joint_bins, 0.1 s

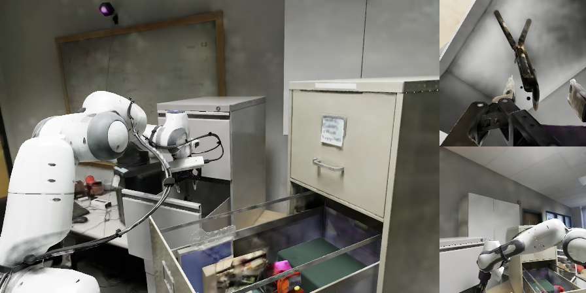R joints 25 22 -10 -94 8 130 -32, 696 209 344, 23 12 -97, -68 73 -7, 65. Camera -182 -556 795, 81 54 -23, 55 -84 -3

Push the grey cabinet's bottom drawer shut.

129 120 127 120 125 129 134 189
